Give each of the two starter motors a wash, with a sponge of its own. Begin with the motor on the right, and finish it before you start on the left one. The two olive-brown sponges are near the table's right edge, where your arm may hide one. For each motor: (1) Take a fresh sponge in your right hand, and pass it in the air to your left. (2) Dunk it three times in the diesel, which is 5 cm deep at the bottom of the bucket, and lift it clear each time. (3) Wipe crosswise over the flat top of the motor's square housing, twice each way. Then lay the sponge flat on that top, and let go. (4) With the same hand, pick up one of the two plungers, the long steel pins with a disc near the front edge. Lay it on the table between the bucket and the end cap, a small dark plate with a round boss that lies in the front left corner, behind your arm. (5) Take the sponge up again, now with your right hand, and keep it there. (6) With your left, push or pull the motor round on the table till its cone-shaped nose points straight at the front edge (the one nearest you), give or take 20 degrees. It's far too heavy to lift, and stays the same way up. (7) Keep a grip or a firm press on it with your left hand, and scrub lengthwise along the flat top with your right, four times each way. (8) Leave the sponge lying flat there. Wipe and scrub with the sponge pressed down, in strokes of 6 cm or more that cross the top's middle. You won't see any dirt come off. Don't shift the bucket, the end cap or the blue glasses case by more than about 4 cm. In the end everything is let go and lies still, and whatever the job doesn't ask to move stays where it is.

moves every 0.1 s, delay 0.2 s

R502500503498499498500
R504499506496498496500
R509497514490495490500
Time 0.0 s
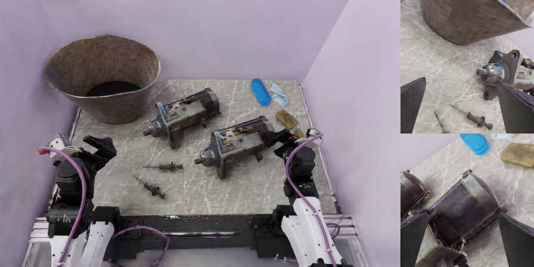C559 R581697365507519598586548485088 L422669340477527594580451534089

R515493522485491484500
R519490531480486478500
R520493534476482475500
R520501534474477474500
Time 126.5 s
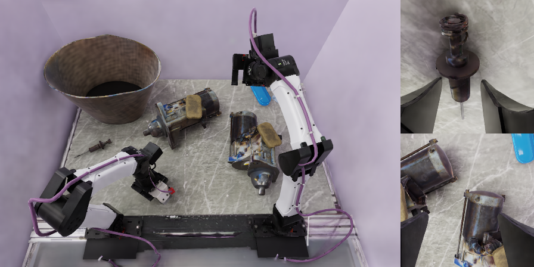C559 R547665402489571569599510506088 L459736325521597487440502420048

L498502500
L498502500
L498502500
hold
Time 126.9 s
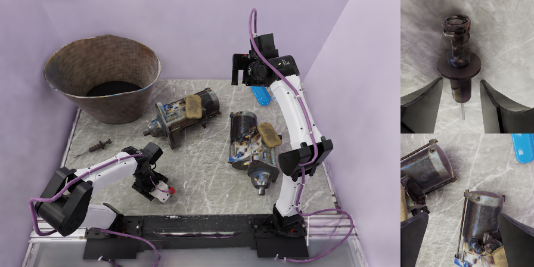C559 R547665402489571569599510506088 L459736325521597487441502420047

hold
hold
hold
hold
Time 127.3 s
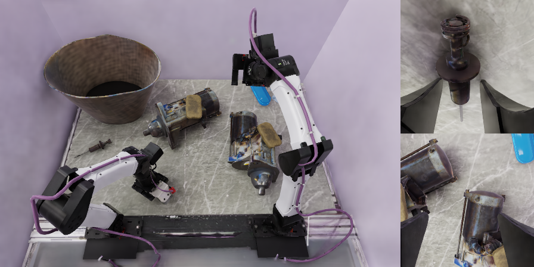C559 R547665402489571569599510506088 L459736325521597486442501419047

hold
hold
hold
hold
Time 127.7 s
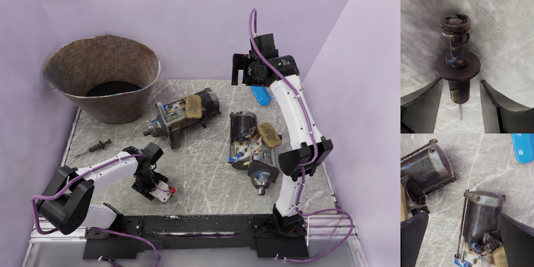C559 R547665402489571569599510506088 L459736325520597487442501419047

L501500500500500499463
L501500500500500499463
L501500500500500499473
L501500500500500499488
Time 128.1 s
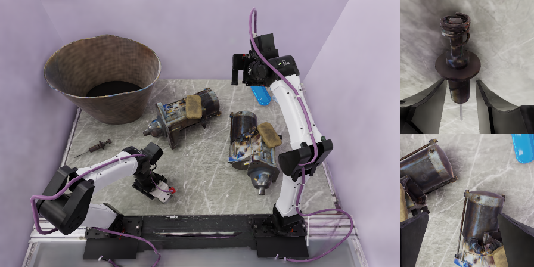C559 R547665402489571569599510506088 L459736325520597487442501419023

L501500500500500499488
L501500500500500499488
hold
hold
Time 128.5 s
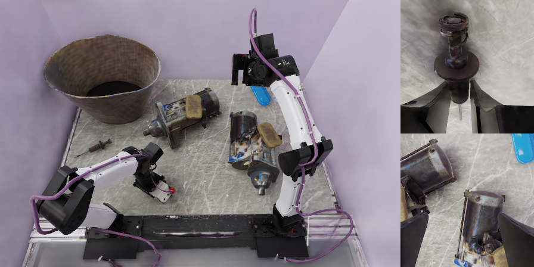C559 R547665402489571569599510506088 L459736325520597487442501419023

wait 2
R499500500 L501496500
R498501499 L500493500
R494502498 L500482500
R491504497 L500472500
R486506494 L498460502500499500490
R481508492 L496452505500497499490
R477508490 L479460511500488500490
R476504489503502499500 L461470514498480501490
R474502488504503500500 L442483520497470501490
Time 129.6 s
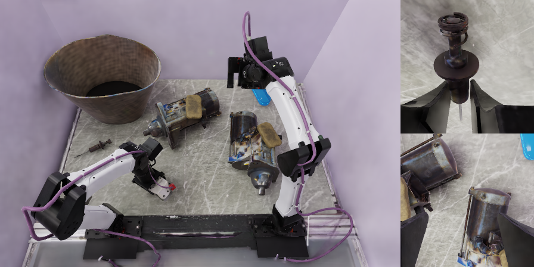C559 R542669401487573567599510508088 L459728327521597489443503418023

R472499487505504500500 L434488525498467500490
R471497486506504501500 L432491531499465500490
R471498486506505501500 L432493533500466500490
R472501486505505500500 L432494536500466500490
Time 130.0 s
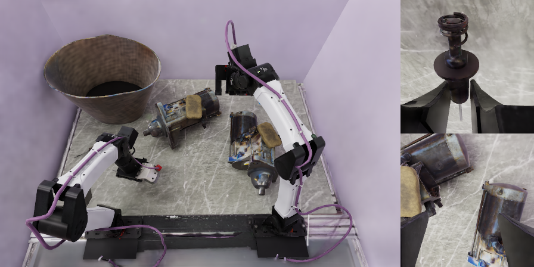C559 R532674397487574566599509510088 L442724334523597495474501403023

R472501487505505500500 L430494538501465500490
R473502488505505500500 L432499541502466501490
R473506488504505500500 L434505541503467501490
R472509489503506500500 L456521529503476501490
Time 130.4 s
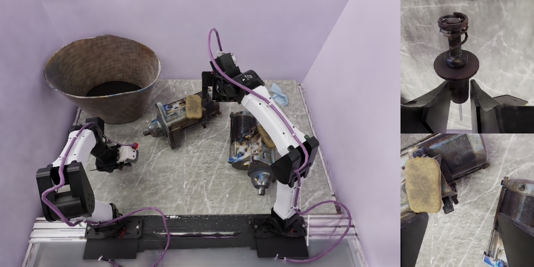C559 R521677393486573567599510510088 L420725345524597502514498401023

R471512490502506499500 L474533518503484501490
R470516491502506499500 L490528510503492501490
R469518492502505498500 L497522505502496501490
R474517498502505499500 L497510505502497501490
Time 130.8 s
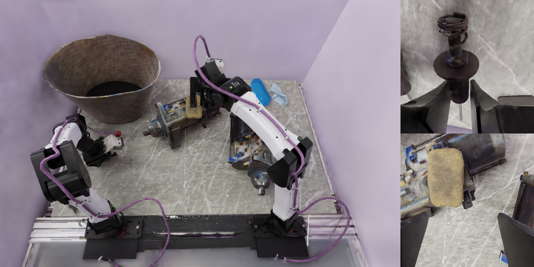C559 R509680387485572568599510510088 L406734353522597508537499407023

R478515504503505499500 L497503506502498501490
R488513513504505500500 L498500503
R495511519504505500500
R499505515504505500500 L499500499499498500525
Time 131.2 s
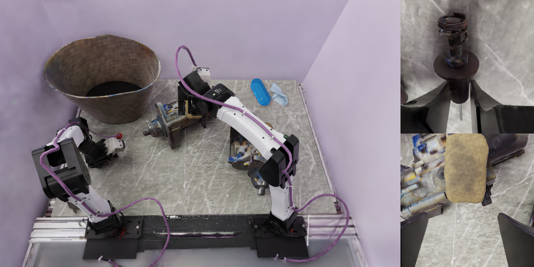C559 R501686385486573567599510510088 L406736354521597510538502408023

R502502511503504499500 L500500499499498500525
R503501507503504498500 L500500499499498500522
R504500506503504498500
R504498506503504498500
